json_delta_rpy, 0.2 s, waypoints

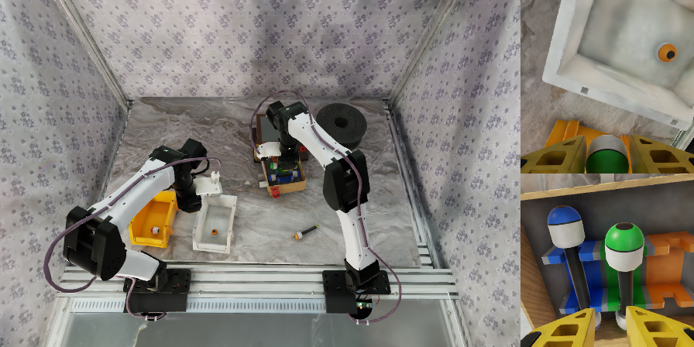R 372 -98 109, -4 -1 -100, 100 7 -4, 19. L 217 200 129, -2 -2 -100, -96 -29 2, 25. Camera -138 -15 952, 49 1 -87, 1 -100 0

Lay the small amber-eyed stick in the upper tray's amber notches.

{"right": {"position": {"x": -35.3, "y": -9.7, "z": 14.4}, "rotation": {"roll": 1.6, "pitch": -2.8, "yaw": -31.2}, "grip": 0.19}, "left": {"position": {"x": 3.9, "y": 61.8, "z": 29.5}, "rotation": {"roll": 1.3, "pitch": -0.8, "yaw": 30.6}, "grip": 0.16}}
